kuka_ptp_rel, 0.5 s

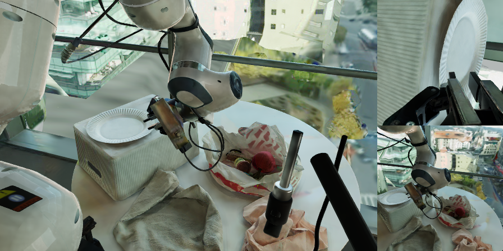R joints 11 32 -7 -115 76 121 -53, 570 220 214, 2 82 -57, 2 57 82, 23. Camera -61 -297 714, 73 43 -53, 51 -86 0

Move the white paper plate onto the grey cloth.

PTP_REL {A1 -0.13, A2 3.36, A3 0.22, A4 0.44, A5 2.08, A6 0.60, A7 -3.33}
GRIP(23.7)
